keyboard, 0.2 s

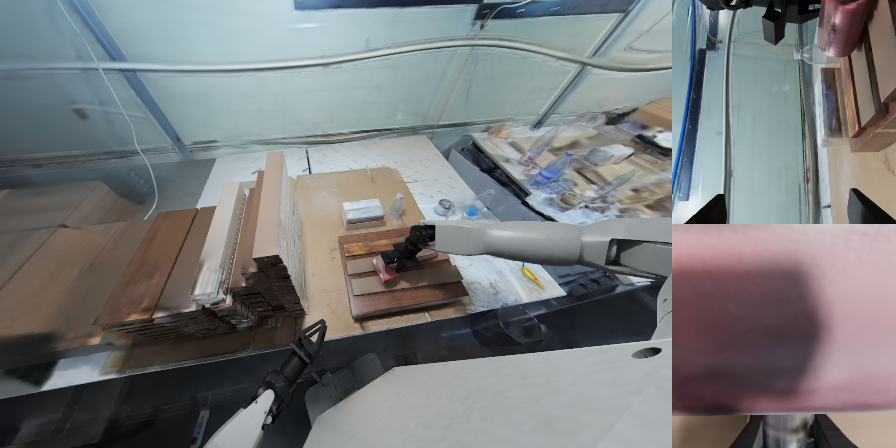R 246 715 347, -21 98 -7, -31 1 95, 21. L -42 628 110, 61 0 80, 0 100 0, 56. Base. Head -25 52. Camera 825, 0 78 62, 100 0 0

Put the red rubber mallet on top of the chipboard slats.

R> a6 f3 s2 j1 x21
